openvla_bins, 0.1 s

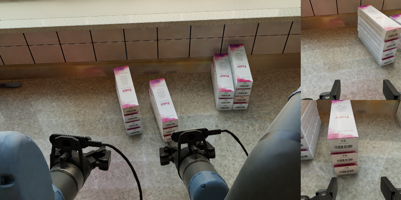R 86 121 1013, -9 -23 97, 99 -13 7, 66. L -155 121 945, 14 -27 95, 99 8 -12, 65. Camera 897, -4 -65 -76

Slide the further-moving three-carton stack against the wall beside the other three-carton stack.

126 129 129 129 127 126 193 128 128 128 128 128 128 191
